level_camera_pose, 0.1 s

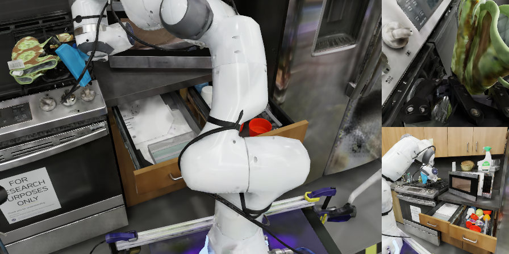R -489 677 1055, -90 39 18, -39 -92 6, 38. Camera 895, 0 68 73, 100 0 0
R378669514410539518461408506038

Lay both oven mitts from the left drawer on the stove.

R372677523411541521461409510000
